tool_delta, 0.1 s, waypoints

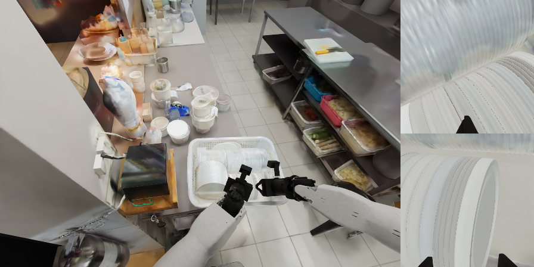R 269 763 300, -35 86 38, 94 31 17, 43. L 180 759 324, 34 63 69, 90 0 -44, 0. Base. Head -8 53. Camera 896, 0 79 61, 100 0 0

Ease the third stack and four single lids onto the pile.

R500500499499500500501 L500500500501499500500 B500500501 E500499
